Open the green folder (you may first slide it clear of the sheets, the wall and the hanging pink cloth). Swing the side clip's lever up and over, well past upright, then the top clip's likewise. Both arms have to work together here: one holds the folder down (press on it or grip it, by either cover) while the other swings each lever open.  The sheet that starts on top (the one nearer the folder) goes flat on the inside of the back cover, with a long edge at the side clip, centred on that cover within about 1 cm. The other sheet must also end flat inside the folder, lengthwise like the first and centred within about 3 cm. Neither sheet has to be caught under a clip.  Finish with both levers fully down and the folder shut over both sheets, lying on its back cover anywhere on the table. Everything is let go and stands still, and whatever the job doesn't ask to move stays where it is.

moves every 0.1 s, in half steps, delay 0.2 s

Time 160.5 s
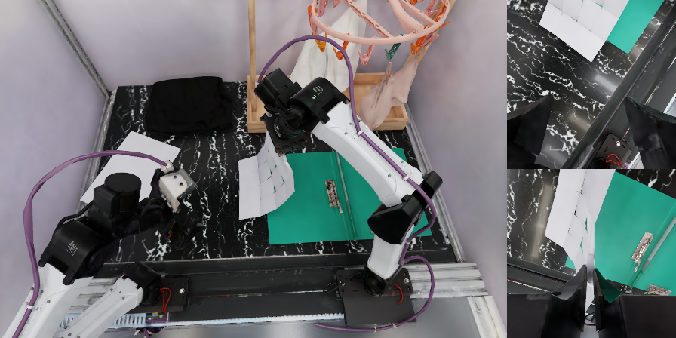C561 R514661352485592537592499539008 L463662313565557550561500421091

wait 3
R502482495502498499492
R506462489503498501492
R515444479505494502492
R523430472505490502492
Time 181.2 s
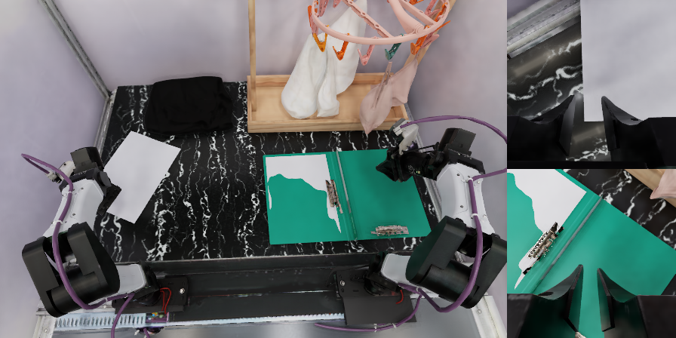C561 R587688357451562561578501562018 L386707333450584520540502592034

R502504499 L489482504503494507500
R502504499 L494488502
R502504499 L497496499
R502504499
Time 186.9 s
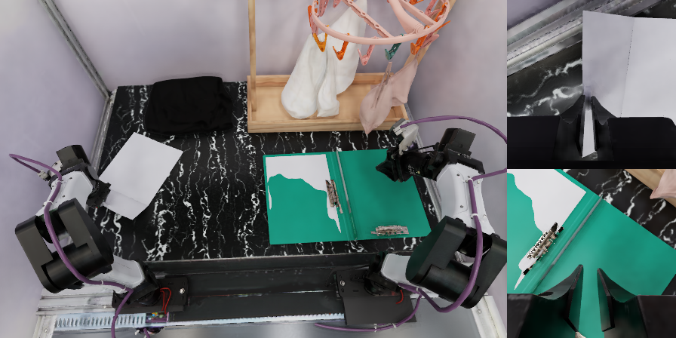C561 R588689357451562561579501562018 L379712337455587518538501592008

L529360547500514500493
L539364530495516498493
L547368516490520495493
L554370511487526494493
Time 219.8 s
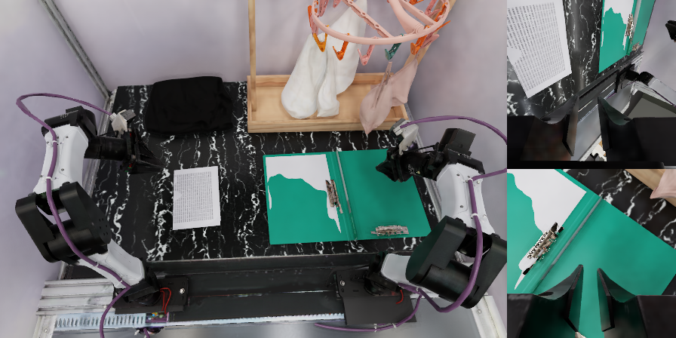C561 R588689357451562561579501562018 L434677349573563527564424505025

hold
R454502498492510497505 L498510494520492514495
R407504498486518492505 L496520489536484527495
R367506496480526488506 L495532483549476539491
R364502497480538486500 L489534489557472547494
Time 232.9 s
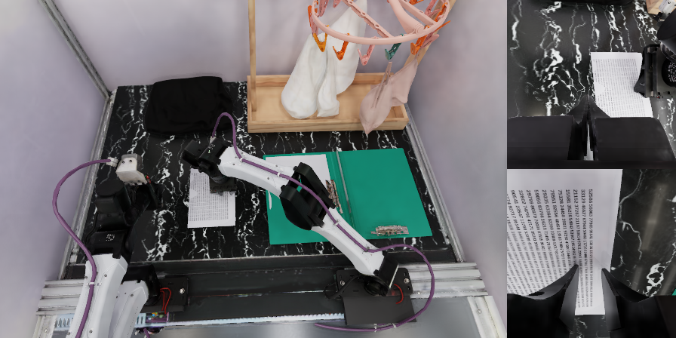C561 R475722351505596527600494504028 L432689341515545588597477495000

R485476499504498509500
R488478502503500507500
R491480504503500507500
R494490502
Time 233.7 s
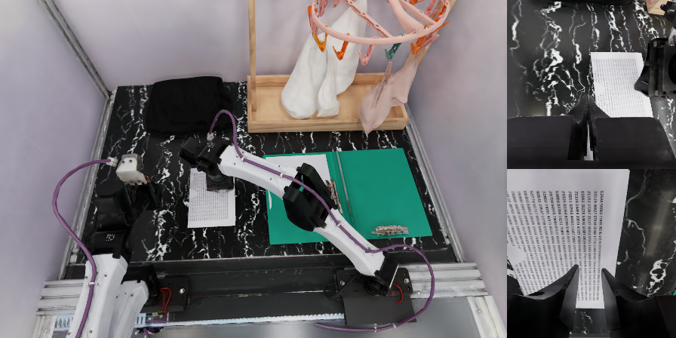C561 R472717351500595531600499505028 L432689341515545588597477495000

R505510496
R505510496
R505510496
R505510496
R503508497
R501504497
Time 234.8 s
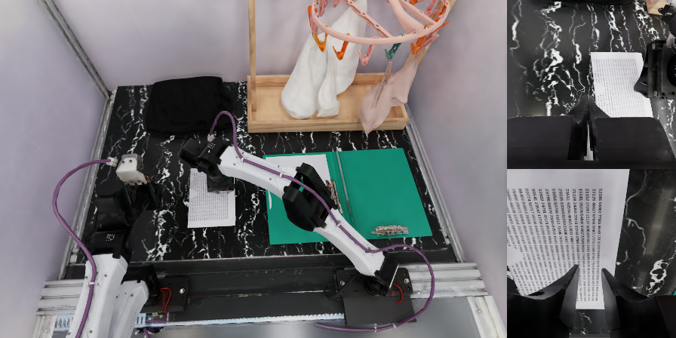C561 R473718351500595530600498505029 L432689341515545588597477495000

R499422503515500501500
R499434503515500501500
R501448504513500501500
R519462505509502501500
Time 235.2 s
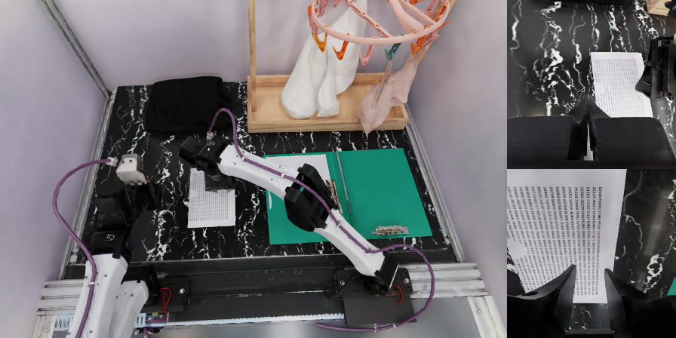C561 R472714350500595531600498505036 L432689341515545588597477495000

R537472507504504500500
R552480508
R550484513503504501500
R533484519
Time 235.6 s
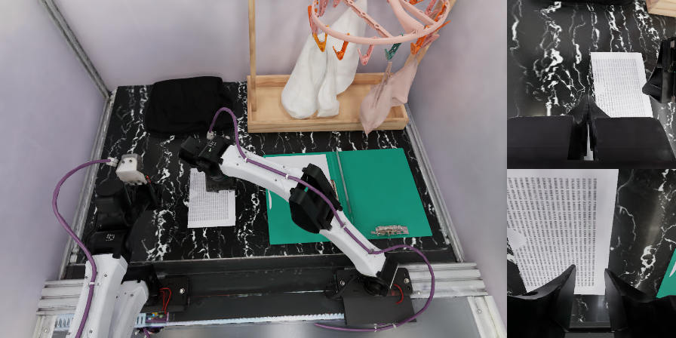C561 R475711348501595532600497506036 L432689341515545588597477495000

R515486522
R502490516
R502506510499498503500
R503514507
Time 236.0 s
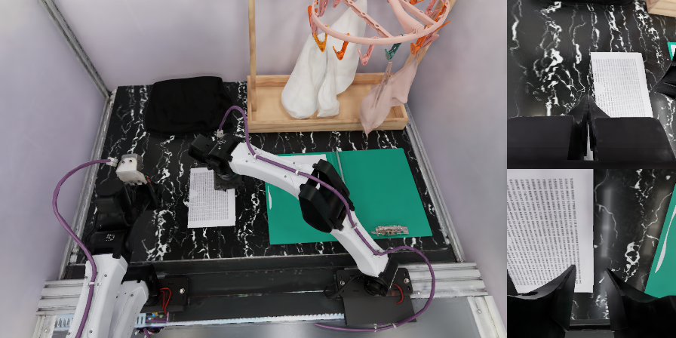C561 R480710349501595532600498503036 L432689341515545588597477495000

R505520507496498500500
R503516507
R504516509496498500500
R505522509
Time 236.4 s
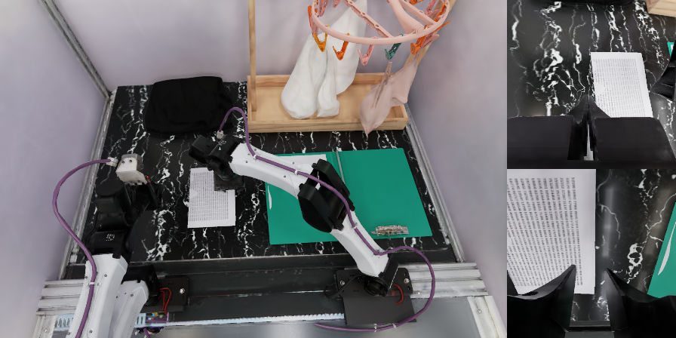C561 R480711348500595531600499503036 L432689341515545588597477495000

R505528509495498498500
R508534510494498496500
R507536508494498496500
R509536507493498494500
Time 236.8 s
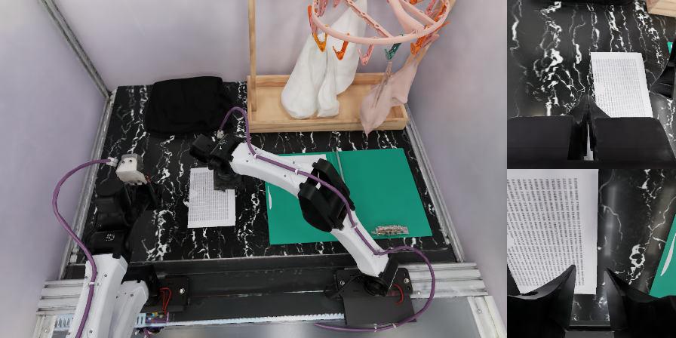C561 R479712349499595530600500503036 L432689341515545588597477495000

R509534507495498493500
R510536505495498493500
R511534506497498493500
R511534506497498493500
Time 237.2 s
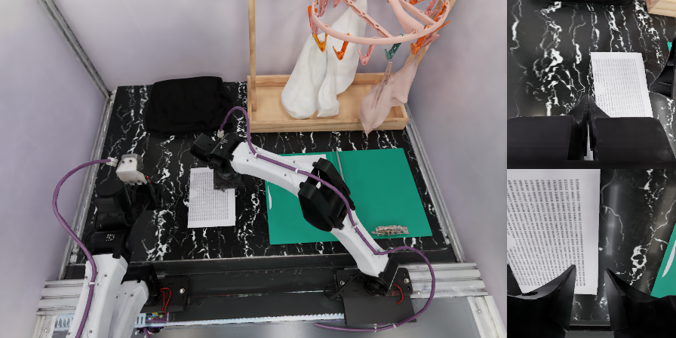C561 R479712349498596529600501503036 L432689341515545588597477495000

R511532506497498493500
R510528505497498493500
R508520503498498494500
R505510502
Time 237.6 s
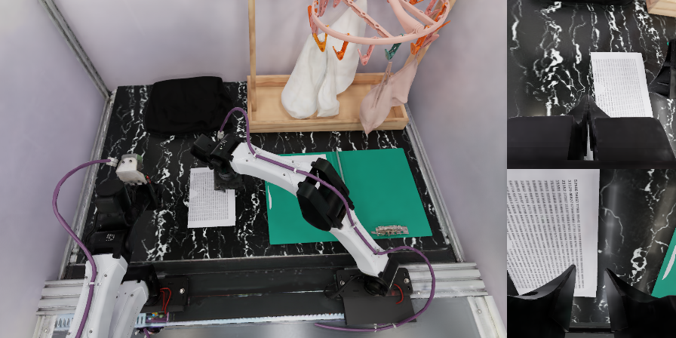C561 R479714349499596529600500504036 L432689341515545588597477495000

hold
R500496500
R500496500
R500496500
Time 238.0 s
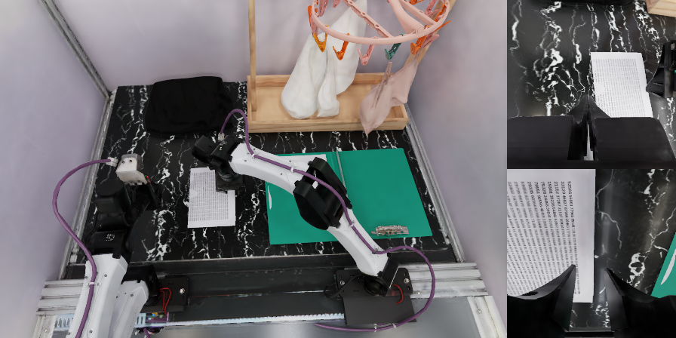C561 R480717350501596528600498505036 L432689341515545588597477495000

R500496500
R500496500
R500496500
R498494501
R498494501
R498494501
R501508502498500501500
R503520501
R503530501
R504528500
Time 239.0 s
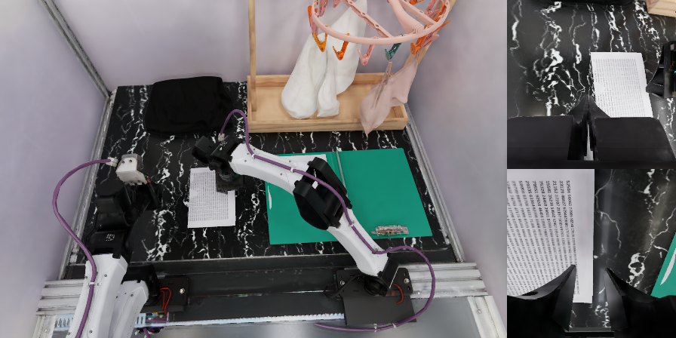C561 R480717350501596527600498505036 L432689341515545588597477495000

R501524502
R497522503
R496522501
R496522501
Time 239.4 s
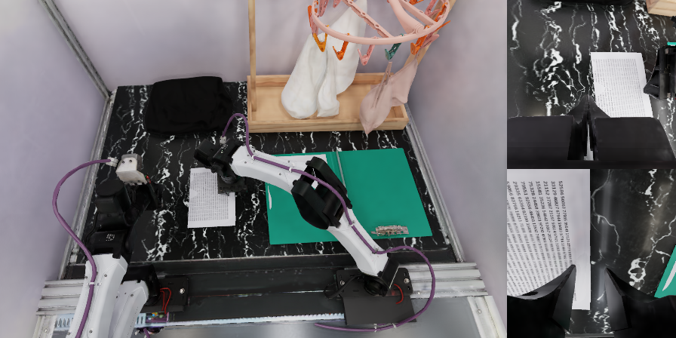C561 R481721349501596527600497504036 L432689341515545588597477495000

R498526501
R500528500
R501526497
R501522497
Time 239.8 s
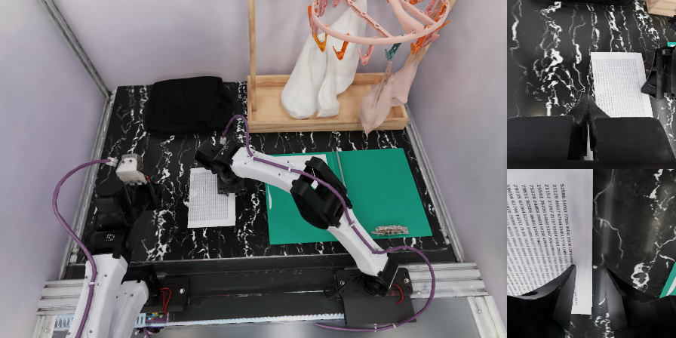C561 R481722350500596528600498504036 L432689341515545588597477495000

R499518498
R499516498
R501518497
R501516497
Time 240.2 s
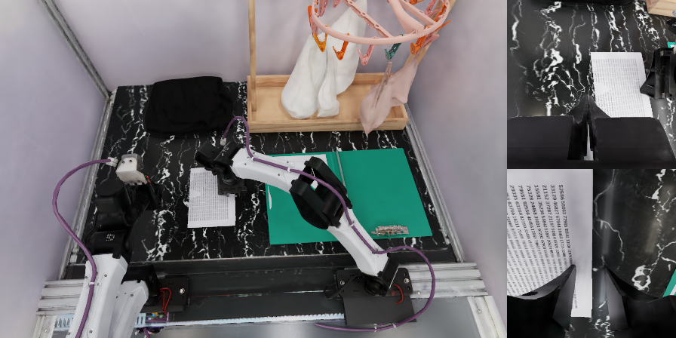C561 R481723350500596528600499504036 L432689341515545588597477495000

R501516497
R501514497
R501514497
R501512497
R501512497
R501512497
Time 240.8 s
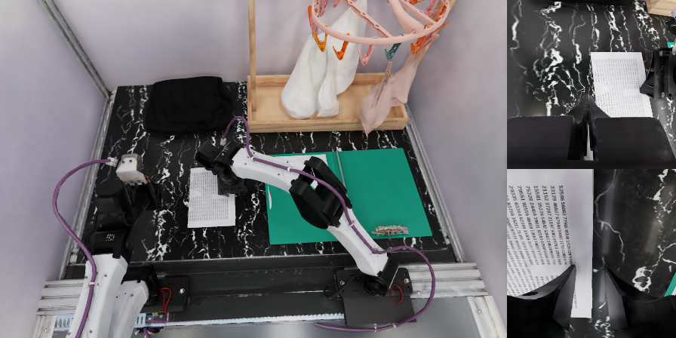C561 R481724350500596527600499505036 L432689341515545588597477495000

R501512497
R501512497
R501512497
R501512497
R501512497
R501512497
R501512497497500499464
R501512497497500499464
R509512496498502494476
R509512496498502494492
R509512496498502494492
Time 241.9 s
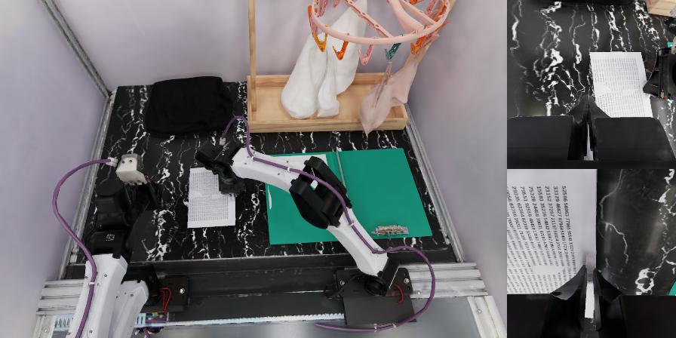C561 R480724350498596527600501505008 L432689341515545588597477495000

R509512496498502494492
R509510496
R509510496
R509512496
R509512496498502494492
R509512496
R509512496
R509512496
R509512496
R509512496498502494492
R509510496
R509510496
R509512496
R509512496
R506496498498502494492
R502482499498502494492
R499458503
R497434503
R500422517501502502492 L531508497
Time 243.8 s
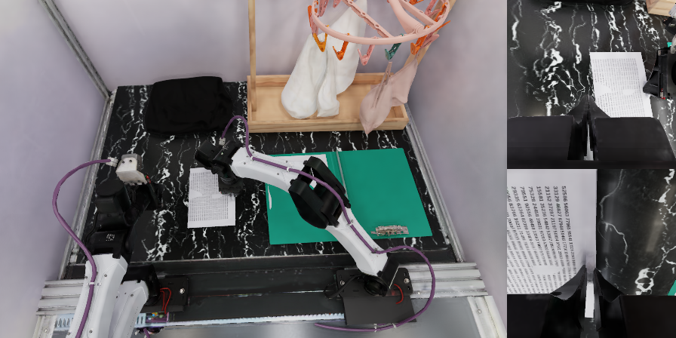C561 R480724350499597526600499505008 L432689341515545588597477495000

R505410528503502507492 L560514494
R507414529504502509492 L564516492
R513422540502502510492 L565526492499494498500
R513428544502500512492 L554534494497484499500
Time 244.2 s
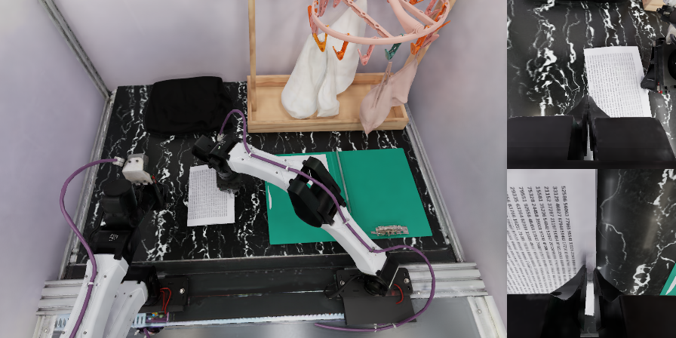C561 R480720352501597525600498505008 L438689341518546587597478491000

R508434538502498512492 L545534495497484499500
R512444542504498511492 L552536497499486498500
R514450546504496511492 L548542501499482498500
R510450541504496511492 L541538501499482498500
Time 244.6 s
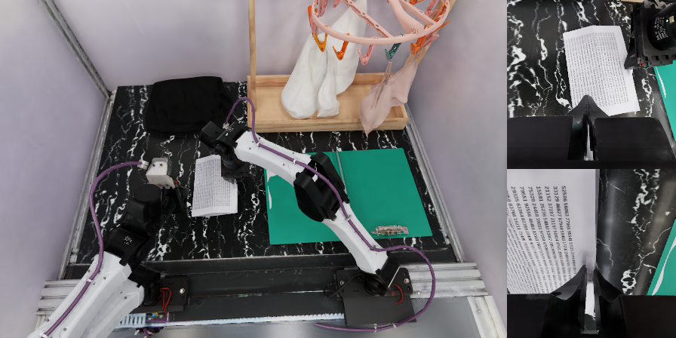C561 R483716359499597524600500503008 L450691339522545587597478488000

R509450550505496513492 L552544501501486497500
R508448555505498513492 L550546506503484497500
R504448548505496513492 L545544506504486499500
R508448553505498513492 L548546507505488496500
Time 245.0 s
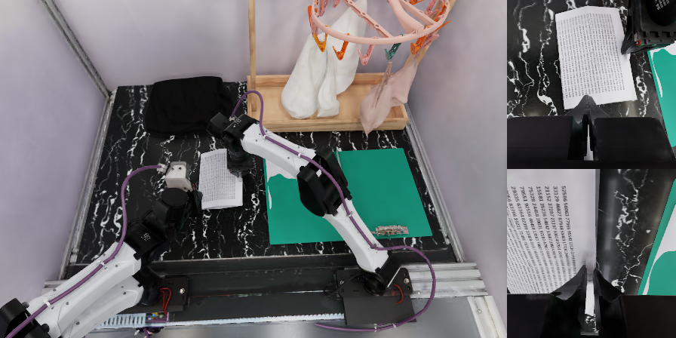C561 R486717365497597523600502503008 L459696339519548586597479490000

R512450547504496511492 L540546510507486495500
R510448541506496510492 L536536510509488495500
R505450528505496509492 L527538509509490495500
R499448513505496509492 L516534507507490495500
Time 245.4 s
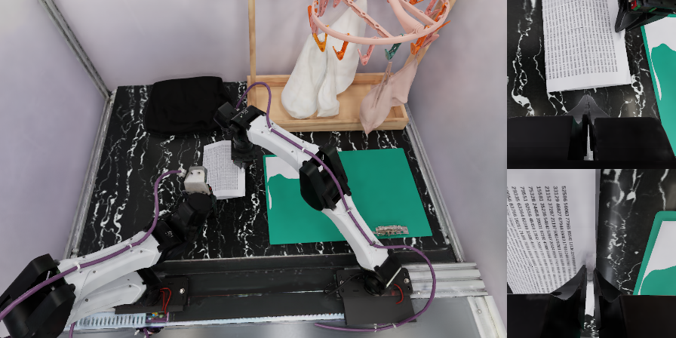C561 R488716373494597523600505503008 L468704339517549585598480492000

R491448504505496509492 L508532505507490495500
R492448501505498507492 L504528500505492496500
R492448501507498506492 L499526498505494496500
R493448503507498506492 L495524498504496499500
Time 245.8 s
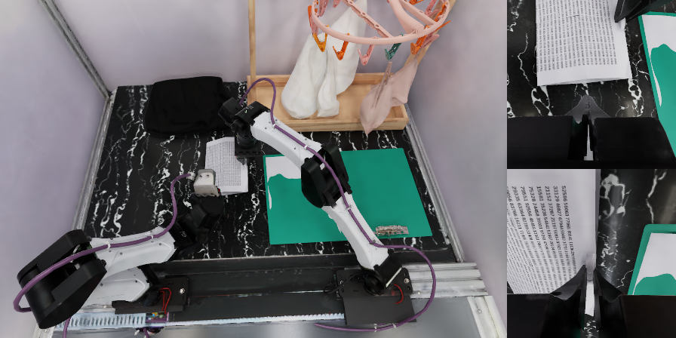C561 R490716375493597523600506503008 L473709341516547587598479494000

R493454503507498506492 L492526497
R492458501505500507492 L492528495
R494464500505500507492 L491530493
R494468500504500505492 L489530494
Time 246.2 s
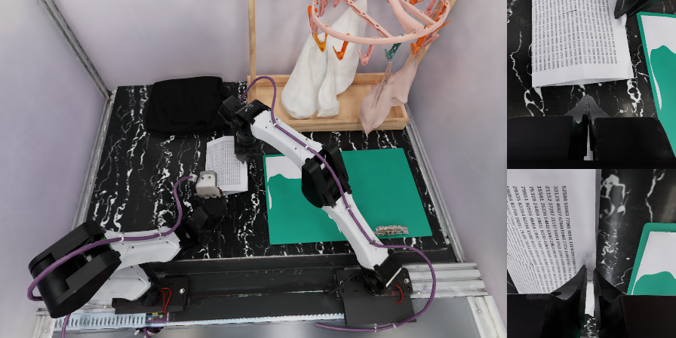C561 R490715375493597523600507504008 L474711342516546587597478494000

R494472502504500505492 L488524492
R496480501 L488518492
R496490501 L486512492
L486514491
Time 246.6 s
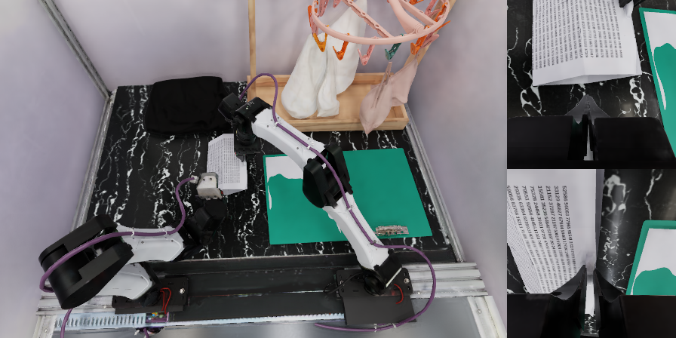C561 R489711376491597524600508504008 L474714342516546587597477494000

R499504498 L485516489
R499506498 L482518488498496505500
R499506498 L485516489498496505500
R499506498 L491510493
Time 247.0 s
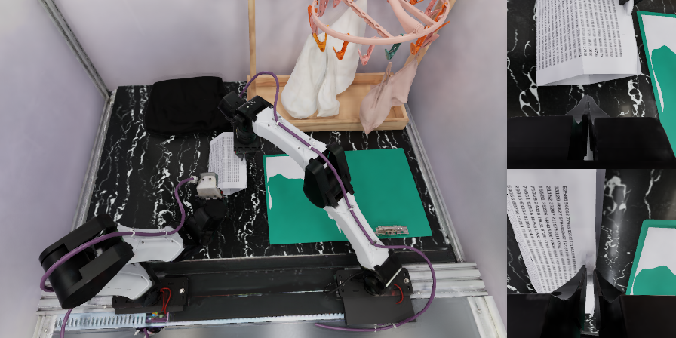C561 R489710376490596525600509504008 L474714342516545588597477494000

R500506500 L497504497
R500506500
R500506500
R500506500
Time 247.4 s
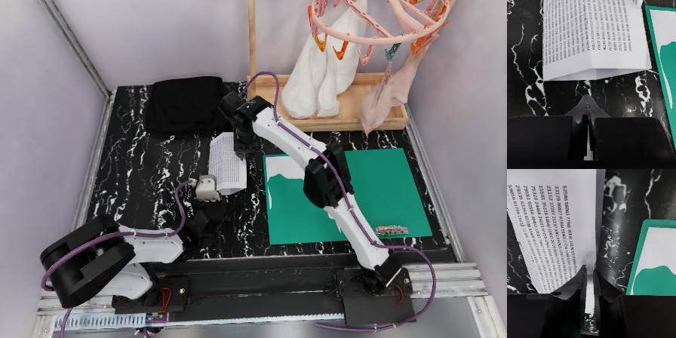C561 R489710376490596525600509504008 L472715341514546588598479496000

R500506500
R500506500
R500506500
R500504500
R500504500
R500504500
R500504500
R500504500
R500504500
R500504500
R500504500
R500504500
R500504500 L505504509506496500500
R500504500 L512508519512490498500
R500504500 L517508528518484497500
R500504500 L521498537523478493500
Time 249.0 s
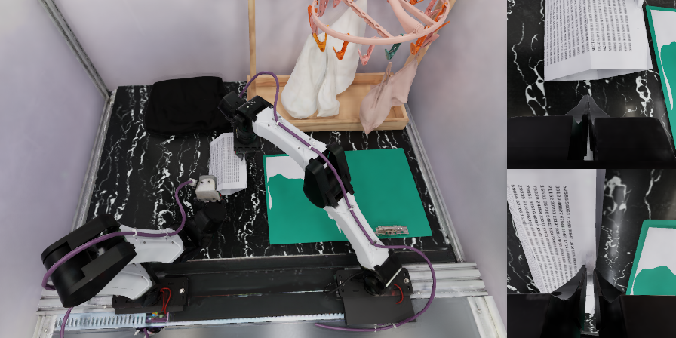C561 R489710376490596525599509504008 L472716341513546588598479496000

R500504500 L522480562524482489500
R500504500 L523476581518486486500
L519478593513492489500
L514482597510496492500
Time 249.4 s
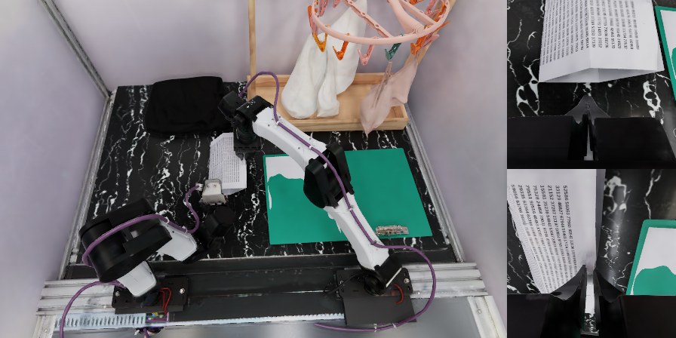C561 R489710376490596525599509504008 L474721344507541591598481501000

R501504497 L517482571507502495500
R506506489 L516482547507504495500
R505508479490498497525 L514482531505504496500
R502508478490498497525 L515482527505502496500
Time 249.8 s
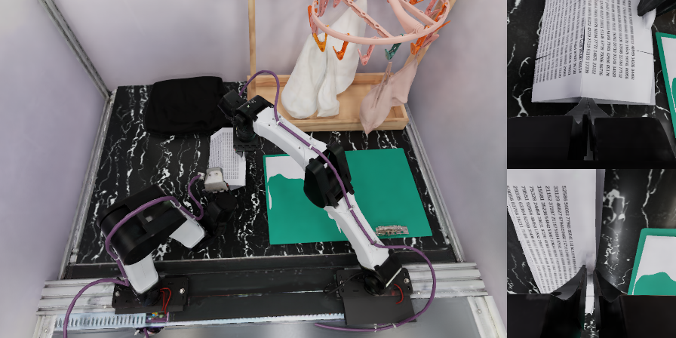C561 R489709379490595529599510503008 L475721354504538592598479504000

R502506478490498497522 L514482525504502494500
R502504495 L512486521505502496500
R504502509 L507488517
R505502517506504500500 L504492509
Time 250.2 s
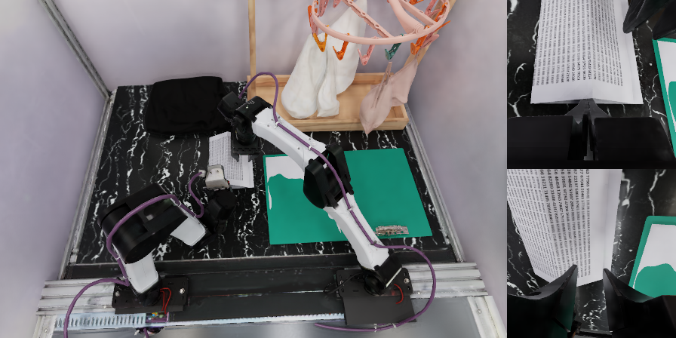C561 R489710374490597523599509505032 L476720356505537593598478504000

R503502518506504500500 L502494506
R503502518506504500500 L503494503
R503502518506502500500 L501496502
R501480514509502496500
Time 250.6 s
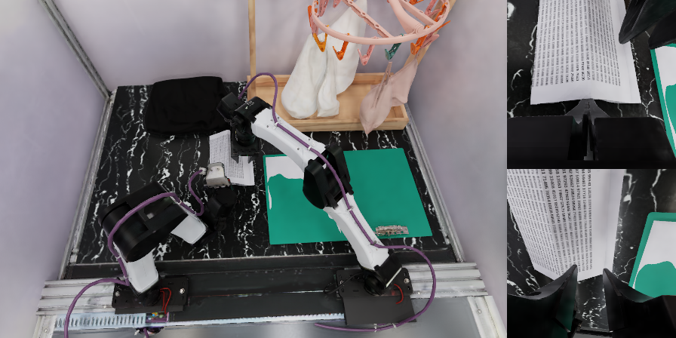C561 R488710373490597522599509505032 L477719357506537593597478503000

R500462511508502493500
R500458506508502493500
R517468504503502492500
R535492486497500486500
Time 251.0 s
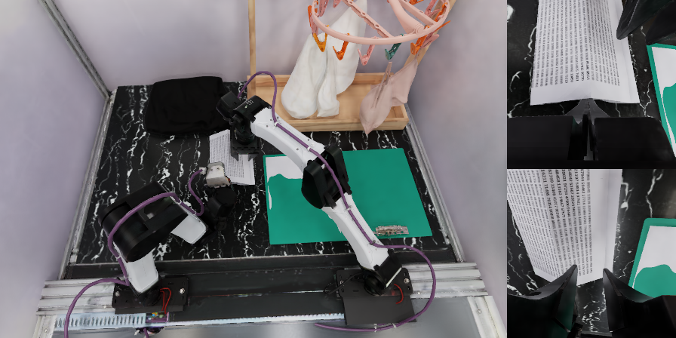C561 R488708376491596526600508505032 L477719357506536593597477502000

R540500487495500487500
R532494490498500490500
R526478496502498495500
R521464505506498498500
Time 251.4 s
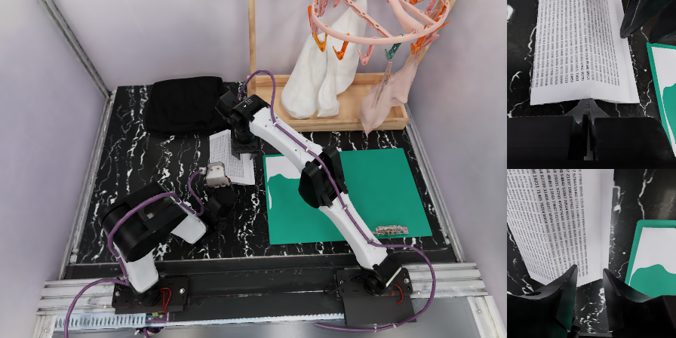C561 R490711376497597525600503504032 L477719357506536593597477502000

R521456509506498500500
R521452511509498501500
R523454508507498502500
R522456507506498500500
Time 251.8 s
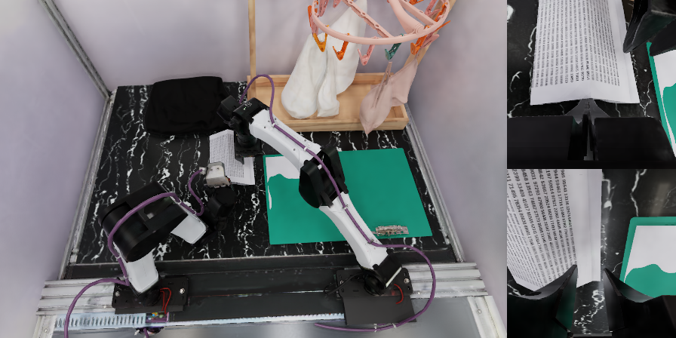C561 R493714375501597522600499503032 L477719358506536593597477502000

R512452508508496503500
R507452508508496503500
R504452505508496503500
R504452505508496503500
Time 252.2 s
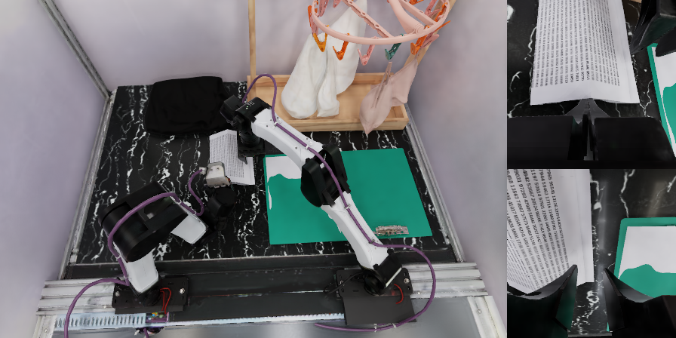C561 R496714375502598522600497503032 L477719358506536593597477502000

R504452505508498503500
R504452505508498505500
R503454503508498503500
R503464503506498504500
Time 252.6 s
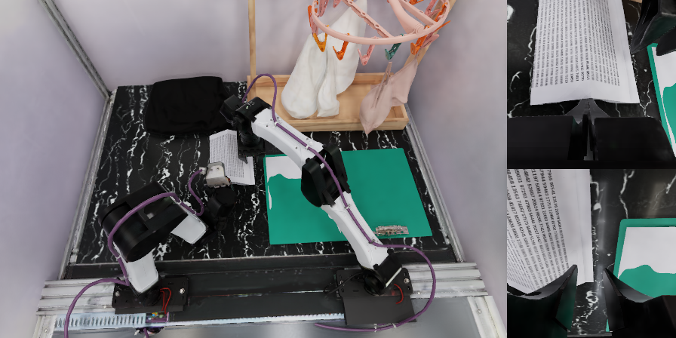C561 R496713375502597523600497504032 L477719358506536593597477502000

R501484504
R503506501
R502518499
R501518497
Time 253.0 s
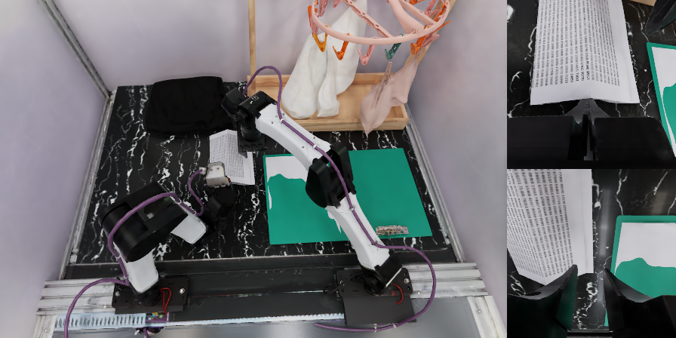C561 R496706376499596527600500505032 L477719358506536593597477502000

R499518496
R499518496
R499514498
R497514499
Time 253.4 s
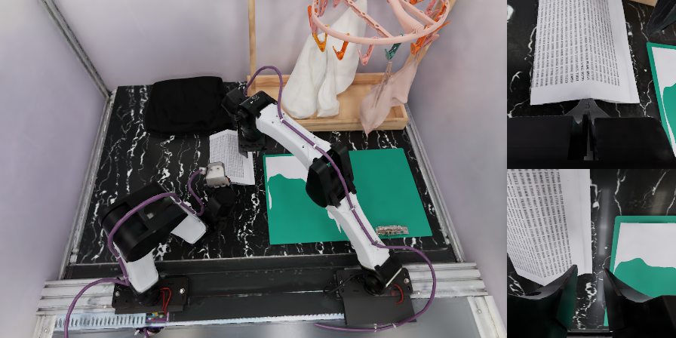C561 R496706376499596527600499505032 L477719358506536593597477502000

R497514499
R497512499
R497512499
R497508499
hold
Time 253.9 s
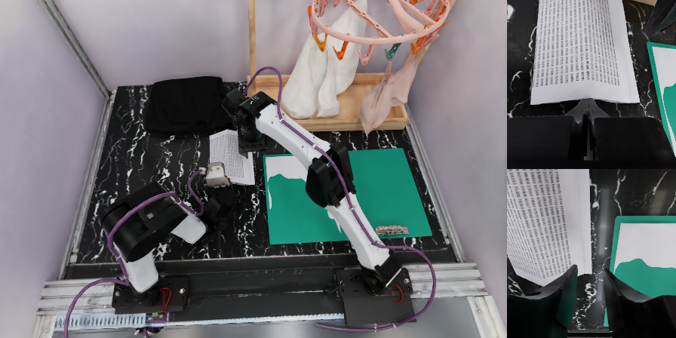C561 R496707376500597526600499505032 L477719357506536593597477502000

hold
hold
hold
R500506517507500502493
